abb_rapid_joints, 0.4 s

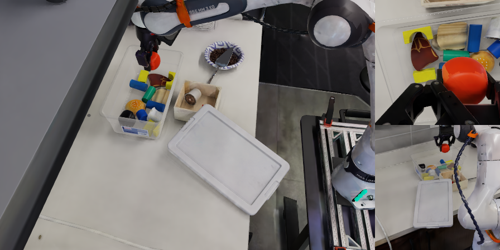R joints -25 31 10 -82 -7 114 -3, 683 -202 169, 1 -1 -100, 19 98 -1, 50. Camera 434 612 972, 9 -59 -80, -99 -16 0
MoveAbsJ [-25.3,30.8,9.8,-82.1,-6.6,113.8,-3.0], vmax, fine, tool0;
g_MoveTo 50.5;

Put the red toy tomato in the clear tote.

MoveAbsJ [-28.1,37.1,9.7,-76.2,-6.9,113.0,-14.3], vmax, fine, tool0;
g_MoveTo 11.0;
